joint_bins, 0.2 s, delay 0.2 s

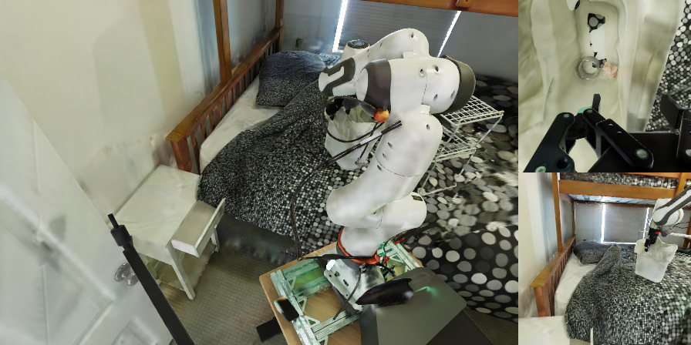R joints -26 -3 0 -130 -5 141 -22, 509 -257 262, 17 -14 -98, 4 99 -14, 74. Camera -297 464 970, 64 -27 -72, -39 -92 0

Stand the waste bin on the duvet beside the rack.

129 116 128 134 129 110 127 217
